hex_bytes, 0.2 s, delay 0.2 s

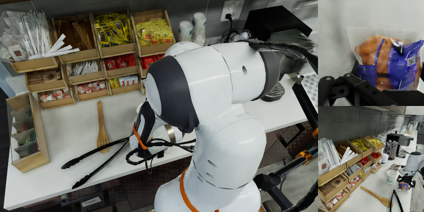R -9 898 452, 0 100 0, 28 0 -96, 89. Camera 904, 0 79 61, 100 -1 0

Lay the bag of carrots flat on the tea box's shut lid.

7FC8027FF800800800000
